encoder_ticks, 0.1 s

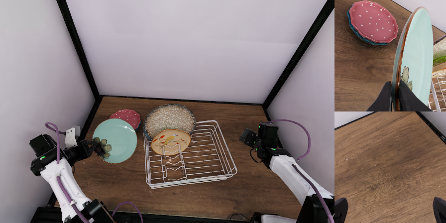R joints -1 73 44 -11 12 21, 370 -349 153, 74 -23 -63, -40 -90 -14, 88. L joints 48 58 51 -54 53 16, 244 376 217, 78 -32 -53, 3 -84 55, 6. Camera -130 61 859, 67 2 -74, 6 -100 2
2038,2882,2551,1923,2189,2286,88,2589,2713,2624,1435,2652,2229,6

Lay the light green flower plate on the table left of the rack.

2038,2882,2551,1923,2189,2286,88,2647,2772,2537,1431,2732,2204,0
